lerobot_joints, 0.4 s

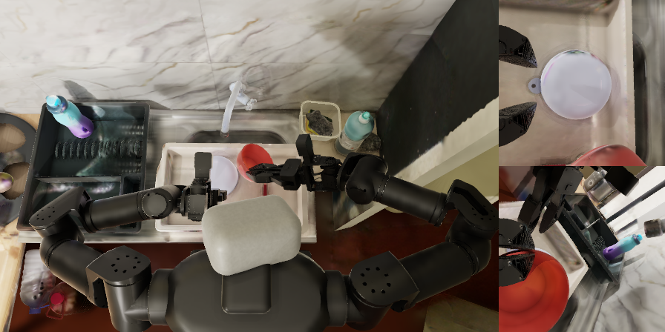R joints -70 -68 93 -127 -88 15 11, 347 1 180, 16 89 -42, 81 -36 -45, 4. L joints -45 58 -70 -142 128 14 90, 301 124 105, 34 -3 -94, -6 -100 1, 47. Camera 28 -10 1215, 31 1 -95, 1 -100 -1
{"right_j1.pos": -69.5, "right_j2.pos": -67.6, "right_j3.pos": 93.5, "right_j4.pos": -126.7, "right_j5.pos": -88.1, "right_j6.pos": 14.7, "right_j7.pos": 11.3, "right_grip.pos": 4, "left_j1.pos": -45.3, "left_j2.pos": 58.0, "left_j3.pos": -69.9, "left_j4.pos": -142.4, "left_j5.pos": 127.7, "left_j6.pos": 14.1, "left_j7.pos": 89.6, "left_grip.pos": 51}

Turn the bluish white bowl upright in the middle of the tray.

{"right_j1.pos": -69.5, "right_j2.pos": -67.6, "right_j3.pos": 93.5, "right_j4.pos": -126.7, "right_j5.pos": -88.1, "right_j6.pos": 14.7, "right_j7.pos": 11.3, "right_grip.pos": 0, "left_j1.pos": -52.7, "left_j2.pos": 58.0, "left_j3.pos": -80.5, "left_j4.pos": -143.2, "left_j5.pos": 130.4, "left_j6.pos": 7.0, "left_j7.pos": 89.4, "left_grip.pos": 49}
